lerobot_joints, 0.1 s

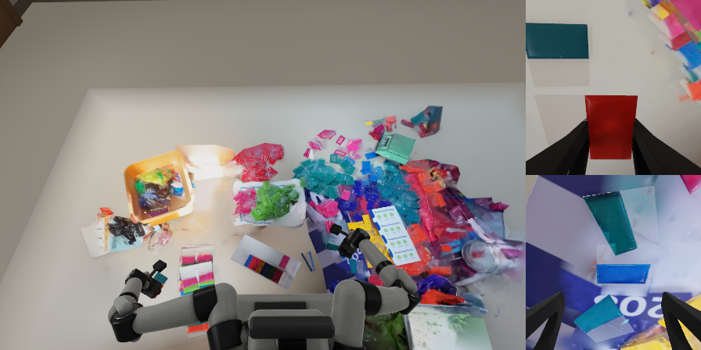R joints -19 52 -37 -91 -2 46 -50, 416 -319 73, 2 12 -99, 80 -60 -5, 78. L joints 4 90 -27 -90 38 25 -39, 231 533 77, -1 -12 -99, -47 -87 11, 32. Camera -89 49 1465, 55 1 -83, 0 -100 -2
{"right_j1.pos": -19.5, "right_j2.pos": 51.8, "right_j3.pos": -36.6, "right_j4.pos": -91.0, "right_j5.pos": -1.5, "right_j6.pos": 46.2, "right_j7.pos": -50.0, "right_grip.pos": 86, "left_j1.pos": 3.6, "left_j2.pos": 90.1, "left_j3.pos": -27.3, "left_j4.pos": -89.6, "left_j5.pos": 37.7, "left_j6.pos": 25.1, "left_j7.pos": -39.1, "left_grip.pos": 36}

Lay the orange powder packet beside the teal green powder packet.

{"right_j1.pos": -19.9, "right_j2.pos": 49.3, "right_j3.pos": -36.9, "right_j4.pos": -88.3, "right_j5.pos": -3.7, "right_j6.pos": 48.3, "right_j7.pos": -49.3, "right_grip.pos": 87, "left_j1.pos": 4.2, "left_j2.pos": 88.6, "left_j3.pos": -26.8, "left_j4.pos": -88.7, "left_j5.pos": 35.4, "left_j6.pos": 25.8, "left_j7.pos": -36.7, "left_grip.pos": 31}
